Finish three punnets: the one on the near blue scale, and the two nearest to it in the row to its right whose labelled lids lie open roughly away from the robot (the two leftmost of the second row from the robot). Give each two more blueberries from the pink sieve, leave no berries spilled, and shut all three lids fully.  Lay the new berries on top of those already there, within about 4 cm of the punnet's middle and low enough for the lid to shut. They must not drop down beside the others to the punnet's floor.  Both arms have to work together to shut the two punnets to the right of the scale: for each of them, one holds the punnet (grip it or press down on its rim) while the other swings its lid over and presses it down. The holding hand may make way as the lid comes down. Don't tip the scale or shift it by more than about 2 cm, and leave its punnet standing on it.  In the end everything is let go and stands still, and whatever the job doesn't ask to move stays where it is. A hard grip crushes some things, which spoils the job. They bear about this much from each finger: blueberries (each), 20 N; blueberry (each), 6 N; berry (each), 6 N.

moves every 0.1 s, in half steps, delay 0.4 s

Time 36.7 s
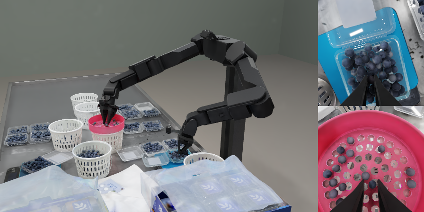C520 R430681673488584448404502527021e488611746 L525697622469595502505500600011e604616595

R492496504e497500508
R503492491488508491500
R504504499
R508504495496496499490e501496496
R506508502503500499490e502492488
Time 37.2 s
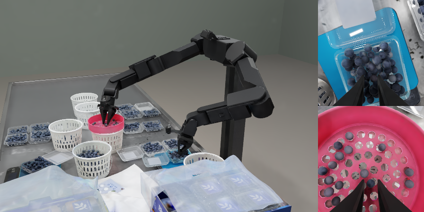C520 R429681674486586451403497523021e489610743 L525697622469595502505500600021e604616595

R500508506508498503494
R499506508509494505500
R492498504e497502508
R494492500e496502511
R499488491489506494500 L503482499
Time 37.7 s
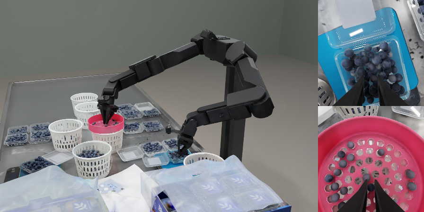C520 R430681673487584447404502527011e489610743 L525697622469595502505500600021e604616595

R498510510 L508464496501500498500
R501486522 L488454485504496495509
R508462524 L469452469507492492509
R521440525492496499500 L435458445506488494505
R534434512494494500500e480508595 L419474435506486494500
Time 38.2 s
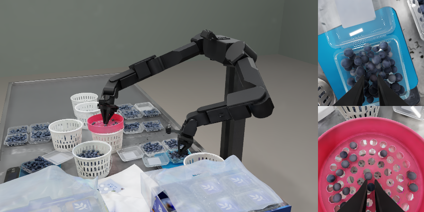C520 R430680673487585449404501526011e488610745 L526697622470595502506499600021e603616595

R542440490492492499500e490500562 L424486451506488494500
R556460480499492502500 L424484451507486492500
R561472479502498501500 L425482443510486491500e442516513
R571480481501496498500 L416480440509484493500e433514516
R580494478501498496500 L420484444509482493500
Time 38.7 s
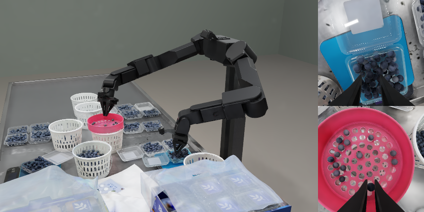C520 R429672683485587452405501531011e484614764 L519693617482598508501492600029e598615596

R585496471501500496500 L425482443507484492500
R592498463501498496500 L429484444508486490500
R568496471 L450486456506488496500
R565506473501498498500 L462492465506486496500
R570516477505504498500 L472500471507488492500
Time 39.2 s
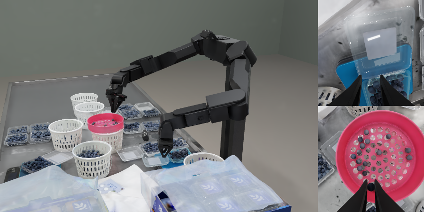C520 R441668681484589458406499534011e484617771 L504693609494599515493484599029e582619600

R591524467504498495500 L458502470507488492500e427480531
R578518467501494496500 L464494483506492496500e441476523
R570522472501496496500 L481500476499492496500
R567532480505502498500 L495510483503492497500
R581544476506500496500 L496518488505490493500
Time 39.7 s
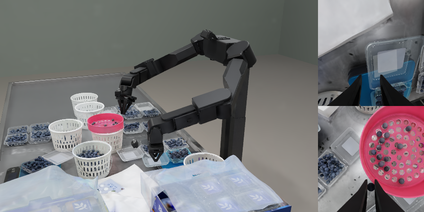C520 R455669678483591462409500540011e485622771 L495695603501598522485478597029e568620605

R573530473502494494500 L491512501504494495500
R566528475503498497500 L491508501
R562532482505504498500 L497504497
R583546477504500495500 L501508492
R570534477501496496500 L499504496e491488501
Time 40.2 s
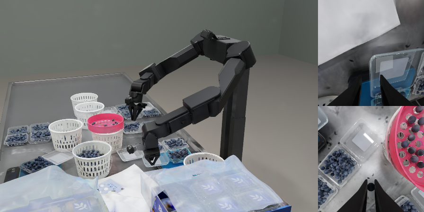C520 R469677674484593467410500543011e488629767 L492699601506597525480477595029e558619610

R554530479501496496500e511512474 L500508500e490488503
R538528482503500499500e509506476 L501504492
R540532483503500497500 L490492492
R537526479501500496500 L489492496
R530524487 L491492497
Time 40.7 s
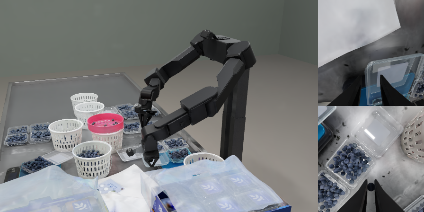C520 R480686671485595471411500546011e492635762 L493703603507596527479475595029e556620612

R513524494 L491492495
R503522492 L493494495
R505524491 L493496495
R510524491 L495496496
R510522491e505500487 L493496495
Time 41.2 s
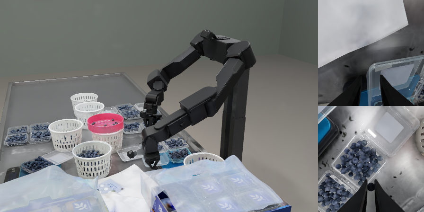C520 R487691668486595473411500546011e494637758 L493704603507596526479476595029e555620613

R509522493e504500489 L493494495e491486501
R506514494 L493494495e491484501
R505502493 L495490492
R505498493 L495492492
R505498493 L493494495
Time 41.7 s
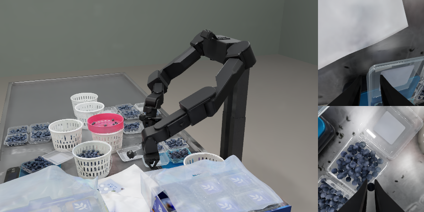C520 R486695667485595473412500547011e495638757 L493705603507596526479475595029e554620613

R507498492 L494494494
R506498494 L494492494
R505498493 L493492495
R503500497 L493492495
L493492495
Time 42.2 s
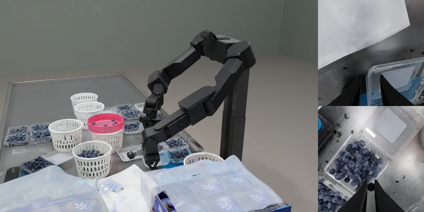C520 R486696667485595473412500547011e495638756 L493705603507596526479476595029e553620614

L493492495
L496494499
L498496499
hold
hold
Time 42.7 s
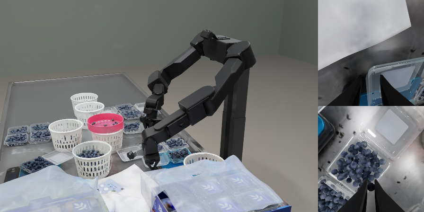C520 R487696666486595473412500547011e495638756 L493705603507596526479476595029e553620614

R496510492 L499498502499500502476
R495518485 L500498500499500502476
R492526482 L501500503502502501489
R493530485 L504504499
R492532493 L505506498
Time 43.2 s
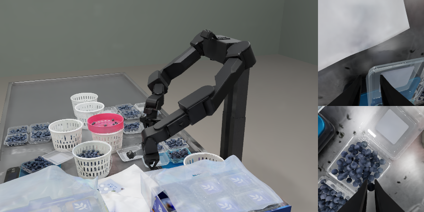C520 R487696666486595473412500547011e495638755 L492705602506597525479476595023e553619614

R496532499 L506506494
R499530502 L503492497497500514500
R504526501 L501480496494500528500
R504518501 L515470501495504532500
R504514501 L517472506494504534500
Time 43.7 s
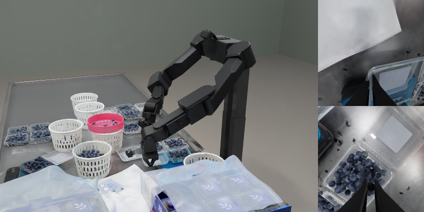C520 R485700662485595472412500547011e497638751 L491704604505596526480476595005e554618613

R504510501 L512472519493508536500
R505510504 L513472522493508536500
R508508503501500498511 L518472519495506537500
R508508503501500498511 L522472516493506536500
R508508503501500498507 L524472515493504536500
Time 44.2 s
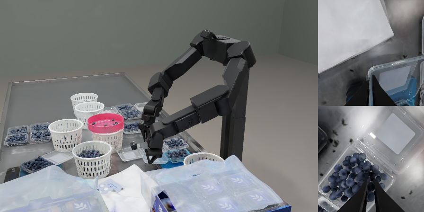C520 R484704661485595473412500547011e498639749 L490698601478596519484477596004e568615604

R508508503 L525472518493504536500
R505484508 L528474517493504536500
R503460514 L528474517493504536500
R485434512495500502500 L529480515494504530500
R462422512494502504500 L527482514495504526500
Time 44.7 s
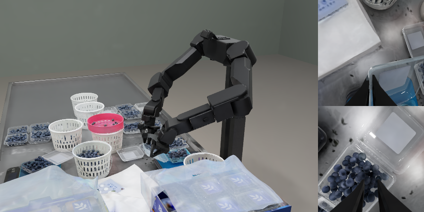C520 R484704661485595473412500547021e498639750 L492690602446583513492480598004e586613597

R445418510494504506500 L523486513496502522500
R440418506492504505500 L524488511494502521500
R442424509492504504500 L521486512494504523500
R434422512494504506500 L524486511496502522500
R450438508494504506500 L519492507497502514500
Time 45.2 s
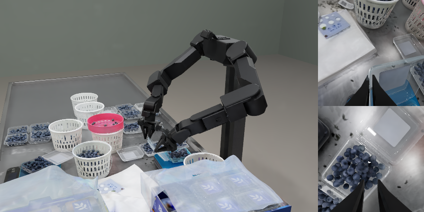C520 R484697665487596475412500548021e496637753 L496685604424565509498484599004e598612595

R450438508494504506500 L518492509495502513500
R452436508495502502500 L518488509494502521500
R434420512494504504500 L527490508496502522500
R441434510494506506500 L522494504498502512500
R440448512495506507500 L519494505496502511500
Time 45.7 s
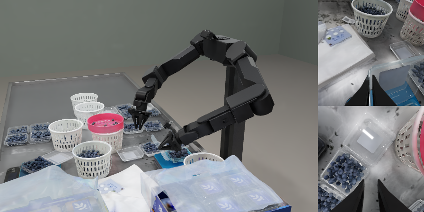C520 R473685667484595473414500551021e491629757 L500682605413550507501488599004e604612595

R434454517497506503500 L517488506494500521500
R413442522496510505500 L523492506494500521500
R424448521495510507500 L517494506496502511500
R428466523496508505500 L511498504
R426478522495506502500 L506496502e513504500
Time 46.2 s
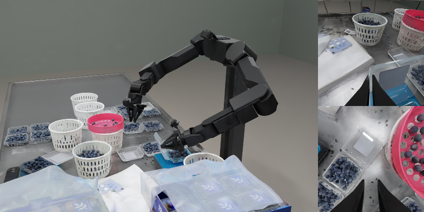C520 R465675668484594470413501550021e488624759 L503680605406534505503492600004e607613595

R406472525497510503500 L505496504e512504502
R423468523497510503500 L506496502
R432478518496510505500 L502496505
R445488510497506503500 L503498503
R441490517497508501500 L503498503
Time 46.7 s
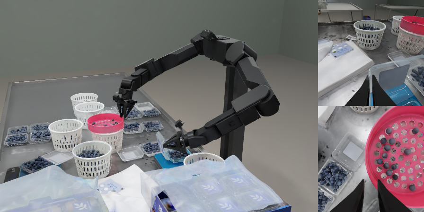C520 R452670671482593469414500551021e486619760 L505679606404527504503495600004e608614595

R449482505497506503500
R461480501497506503500
R472486496497504503500
R478490496
R481492495
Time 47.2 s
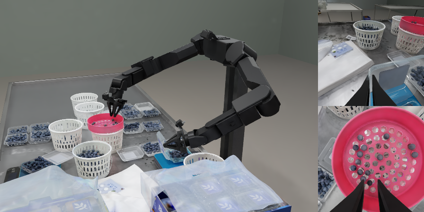C520 R439671675480593469417500555021e485615759 L505679606404527505504495600004e609614595

R481492493
R481492493497504503500
R481492495
R484490498
R487486500
